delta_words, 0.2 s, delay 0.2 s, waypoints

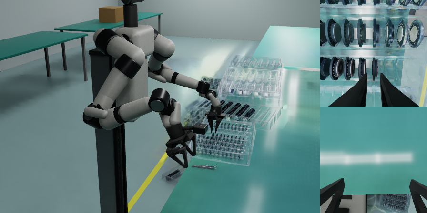R 100 601 1117, 43 89 -17, -37 0 -93, 89. L 283 776 1751, -8 97 -23, -95 0 31, 18. Base. Camera 830, 0 34 94, 100 0 0

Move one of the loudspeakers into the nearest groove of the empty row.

R down 1 away 1 tipaway 0 L down 4 away 2 tipaway 0 close 9 B500500500
